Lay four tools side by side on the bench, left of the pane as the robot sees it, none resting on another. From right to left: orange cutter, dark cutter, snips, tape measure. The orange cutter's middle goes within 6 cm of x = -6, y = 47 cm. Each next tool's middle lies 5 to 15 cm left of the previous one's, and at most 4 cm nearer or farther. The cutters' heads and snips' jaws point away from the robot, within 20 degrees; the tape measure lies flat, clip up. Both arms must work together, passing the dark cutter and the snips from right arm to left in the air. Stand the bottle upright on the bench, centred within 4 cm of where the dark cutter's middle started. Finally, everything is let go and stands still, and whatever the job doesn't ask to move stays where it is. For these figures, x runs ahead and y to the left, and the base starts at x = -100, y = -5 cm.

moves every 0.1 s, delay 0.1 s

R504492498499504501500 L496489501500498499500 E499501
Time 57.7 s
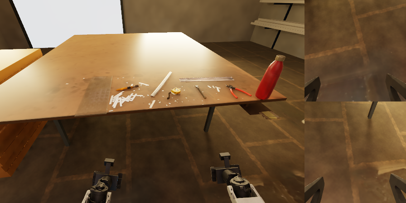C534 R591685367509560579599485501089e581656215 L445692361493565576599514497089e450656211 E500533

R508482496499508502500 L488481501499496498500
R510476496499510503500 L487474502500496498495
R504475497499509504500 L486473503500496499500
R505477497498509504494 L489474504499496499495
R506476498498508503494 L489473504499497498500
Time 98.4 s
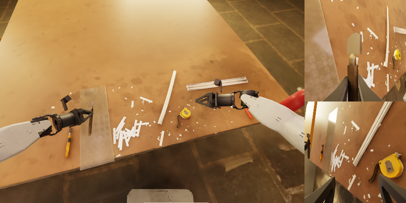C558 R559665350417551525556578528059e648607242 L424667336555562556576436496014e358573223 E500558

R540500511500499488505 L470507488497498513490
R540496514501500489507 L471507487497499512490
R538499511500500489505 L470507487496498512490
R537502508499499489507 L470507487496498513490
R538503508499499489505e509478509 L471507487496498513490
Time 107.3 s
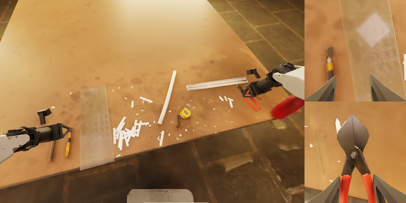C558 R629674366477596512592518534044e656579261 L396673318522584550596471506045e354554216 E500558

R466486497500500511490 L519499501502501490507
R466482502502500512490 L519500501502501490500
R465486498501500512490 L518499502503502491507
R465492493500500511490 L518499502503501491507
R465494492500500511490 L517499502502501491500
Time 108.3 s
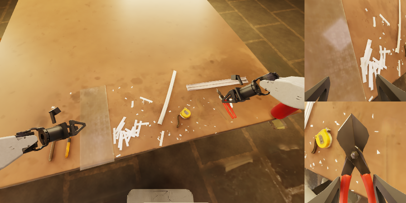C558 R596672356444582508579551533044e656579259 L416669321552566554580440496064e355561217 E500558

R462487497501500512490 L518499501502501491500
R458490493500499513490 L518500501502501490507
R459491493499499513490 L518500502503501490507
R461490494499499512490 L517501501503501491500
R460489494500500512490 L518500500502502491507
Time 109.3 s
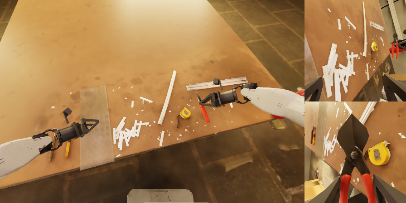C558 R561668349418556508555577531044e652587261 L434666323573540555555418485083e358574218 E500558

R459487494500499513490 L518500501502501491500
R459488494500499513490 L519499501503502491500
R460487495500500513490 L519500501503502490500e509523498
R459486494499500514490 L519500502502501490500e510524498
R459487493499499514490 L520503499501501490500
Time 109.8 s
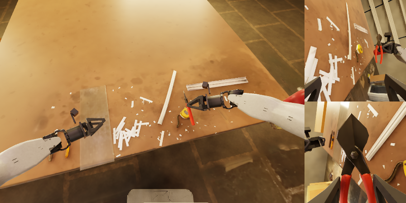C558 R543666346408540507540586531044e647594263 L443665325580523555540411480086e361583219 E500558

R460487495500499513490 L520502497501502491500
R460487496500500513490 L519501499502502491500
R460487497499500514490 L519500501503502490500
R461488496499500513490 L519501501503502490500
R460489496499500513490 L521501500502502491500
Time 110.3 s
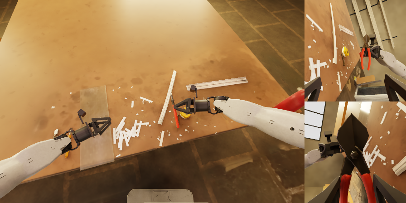C558 R525665342402521506522593530044e639602265 L452664325584507553523406475086e366594220 E500558

R459487496499499514490e475525501 L521500501502502491500
R461487498500500513490e474525500 L519499501502502490500
R460489496499500512490 L520499502502501491500
R459493492499499510490 L522499502502501492500
R460491496500499509490 L523498502502501493500
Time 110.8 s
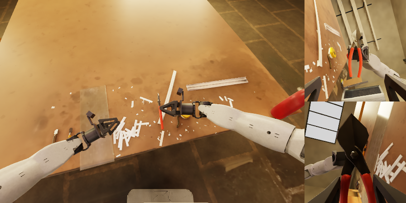C558 R507664339400504506506596529044e629612266 L461664325586492551508404472086e372604221 E500558

R460487498500500507490 L526499503502501496500
R460487500500500504490 L529499503e514518500
R462488499500500503490 L529498503e514516499
R476487501501500503490e484510500 L531499502
R490488502501500503490e492506497 L531500501
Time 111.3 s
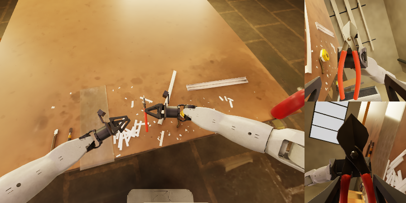C558 R490664337400500505501596529044e618618269 L473664328586487550503405469086e379612223 E500558

R499490503500500503490 L529499500
R500494500 L519499500
R500492502 L514498500
R500489503 L513499502
R500491503 L514499502
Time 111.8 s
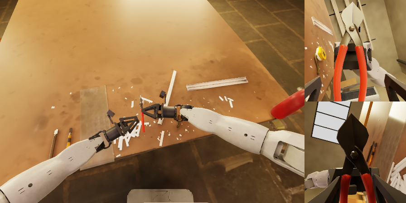C558 R487663337400498505499596529044e616621268 L483665328586487550502404471086e383617223 E500558

R499493502 L513498501
R500495502 L512498500
R500497501 L510499500
R500498501 L509499501
L509499500
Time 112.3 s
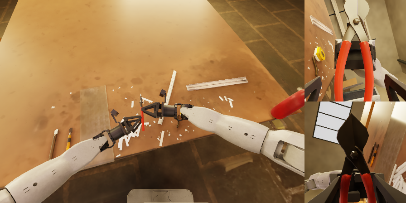C558 R487661338400496505498596529044e616620268 L488665328586487550502404471086e385619224 E500558

L508499500
L505499500e505504497
L503499500e503503496
L502499499500500500460
L502501498499500500460
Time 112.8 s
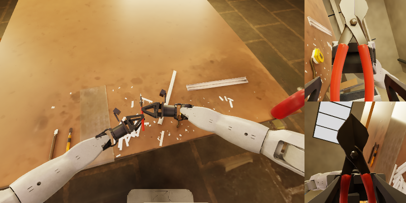C558 R487661338400496505498596529044e616620268 L490663330586486550503405469079e387621225 E500558

L501501498499500500460
L501500498500500500460
L500500498500500500460
L500499499500500500460
hold
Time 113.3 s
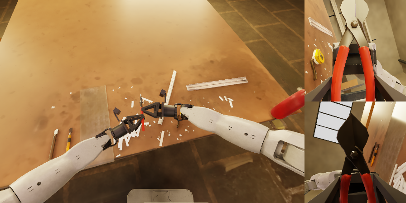C558 R487661337400496504498596529044e616620268 L490664330585487550503405470054e387621224 E500558

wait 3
R500499500500501500521
R500499500500501500521
R500498500500500500519
R500504496 L500496501
R500504496 L499495503
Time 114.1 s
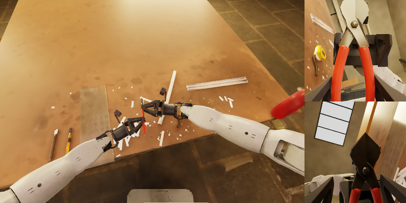C558 R487659339400495506497595530062e616620268 L491666328586489550504404471054e387621224 E500558

R500501498 L499496502
R500501498 L499496502
R514501501 L487496500
R529500502 L475497498
R539501504500503497500 L466500498499499503490
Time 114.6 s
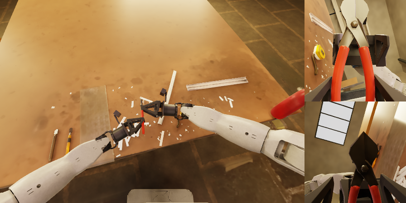C558 R489659338400494505496595530062e617620268 L489665327586487549503404471054e386620223 E500558

R542502505500505494500 L464502498498498506490
R542501505500507492500 L465502496497498509490
R539497503500508492500e531489477 L468500495497498510490
R538497501501508492500e530490475 L468500494497498511490
R539500497500508492500 L467500495497498511490
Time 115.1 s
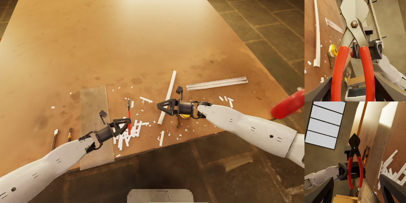C558 R508658341401505515509595530062e631614261 L472667326586501551516405474054e376609220 E500558

R539502496500508491500 L467500495497498511490e482473489
R539497499500508491500 L467500496497498511490e484474489
R540493502500508492500 L468502493497498510490
R540492501501508492500 L469506489496498511490
R539493500501509491500 L468504491496498511490
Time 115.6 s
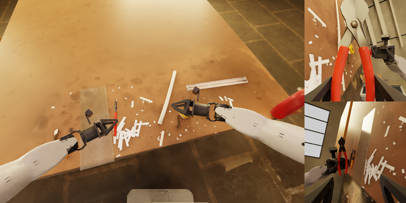C558 R526657341406519528527592528062e645606251 L456667325582519554535409479054e367596217 E500558

R538495497500509491500e523482476 L467502494497498511490
R538493496500508492500e522482475 L466502494497498511490
R538494495500508492500 L467503494497497511490
R538496494499508491505 L467501494497497511490
R538493496500508491505 L467502494497497511490
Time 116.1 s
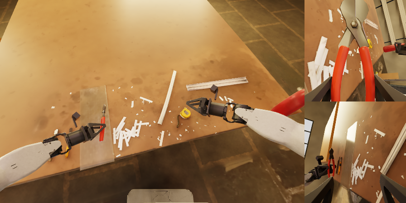C558 R544654340415533541545586524063e656596241 L441670320575538554552416486054e361582215 E500558

R538490498501508491500 L467503493498498511490
R538490498501508491500 L467503493498498512490
R538492497500508492500 L467504492497498512490
R538492496500508492500 L467504492497498511490
R538492497501508491500 L467504493497497511490
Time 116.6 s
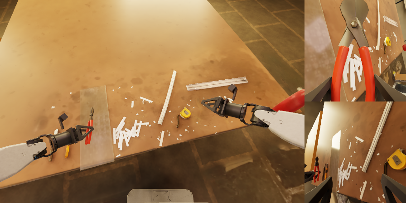C558 R562650339427544553560578517066e664584233 L425672317565553554567426492054e357569215 E500558

R538491497501508491500 L467504492497497512490
R538491497500509491500 L467504492497498512490
R538491497500509491500 L466504492497498512490
R538490497501508491500 L465504493497498512490
R538490497501508491500 L465504493497498512490
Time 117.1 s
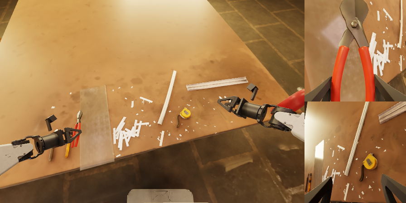C558 R580646338444554563573568508066e670572225 L409674314551567553580440498054e355558215 E500558

R538490497500508492505 L466504493497498512490
R538491497500508492505 L465504492497497512490
R538491497501508491500 L464504492498497512490
R537490497501508491500 L463504493498498512490
R537490497500508491500 L463505492497498512490
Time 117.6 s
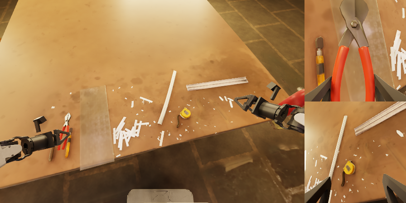C558 R598642337461560570583556498070e673560219 L395676311536578552590456502054e354550216 E500558

R537490498500509491500 L464504492497497512490
R537489498501509491500 L463504492497497512490
R536489498501508492500 L463504492497498512490
R537489497501508492500 L462504492497498513490
R538489498501508491500 L462504492497497513490
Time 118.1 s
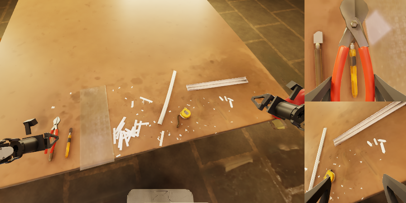C558 R616639336482564575589543485070e674551213 L380678308520585549596473507054e354546216 E500558

R537489498501508491505 L463504491496497512490
R537489498501508491505 L463504491496497512490
R537488498501508491500e500479496 L462504492497498513490
R537488498501508491500e500479497 L462505492497498513490
R541492495500509490500e499480496 L463506491498498509490
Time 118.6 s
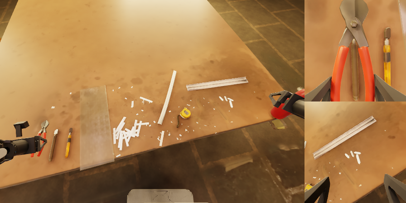C558 R633632337501563578592530474073e675544210 L364680304502590544599493511054e354544216 E500558

R544498489498510490500 L464508491499498505490
R539495492499509491500 L464511491500499503490
R538491497501508491500 L465513492
R538490498501508491500 L471518493
R538489498500508491500 L476523494
